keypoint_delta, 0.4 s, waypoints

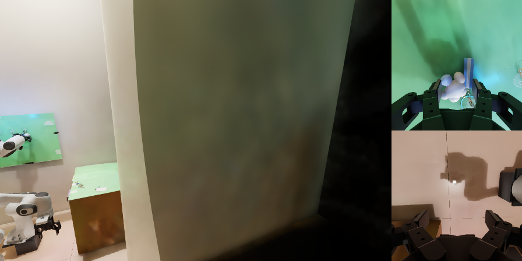R -1042 1044 1122, -1 100 -1, -92 -2 -40, 85. L -1595 464 1697, -41 0 91, -80 -47 -36, 44. Camera 1476, 0 24 97, 100 0 0

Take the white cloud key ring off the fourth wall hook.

L510498469530518513465480484
